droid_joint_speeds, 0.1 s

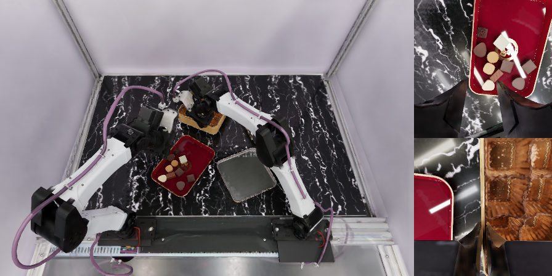R joints 40 137 122 -50 -9 -24, 407 54 69, 24 40 -89, 91 -42 5, 6. L joints -27 68 55 -44 0 -1, 248 184 147, 49 -24 -84, -44 -90 0, 43. Camera -186 22 938, 52 0 -86, 1 -100 0

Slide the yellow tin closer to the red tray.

[0.00, -0.01, -0.01, 0.01, -0.01, 0.00, 1.00, 0.00, 0.00, 0.00, 0.00, 0.00, 0.00, 0.51]
